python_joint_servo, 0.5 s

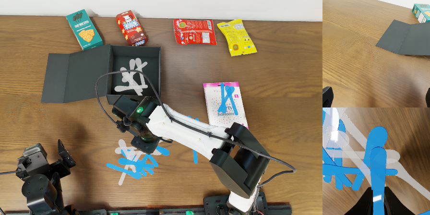R joints 49 111 78 -62 -2 -6, 219 2 67, -7 -4 -100, 82 -57 -3, 11. L joints 11 1 7 -29 -3 -7, 211 304 135, 89 25 -39, 30 -95 8, 90. Camera 31 45 924, 33 -10 -94, -11 -99 7
right.servo_j([0.860, 1.931, 1.363, -1.084, -0.028, -0.102])
right.gripper.move(0.011)
left.servo_j([0.184, 0.016, 0.119, -0.509, -0.060, -0.124])
left.gripper.move(0.090)

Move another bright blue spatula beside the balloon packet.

right.servo_j([0.855, 1.891, 1.400, -1.100, -0.004, -0.106])
right.gripper.move(0.000)
